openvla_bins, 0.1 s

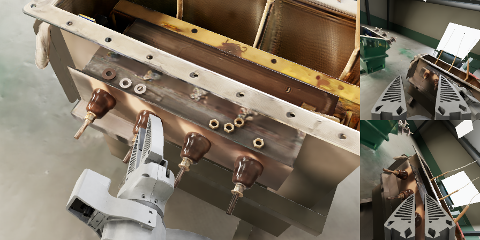R -55 16 659, 3 -66 75, 52 -63 -58, 29. L -289 96 467, 9 -64 77, 95 -19 -26, 119. Camera 1433, 0 -47 -88

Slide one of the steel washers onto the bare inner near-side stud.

126 123 130 123 121 140 64 128 128 128 128 128 128 253
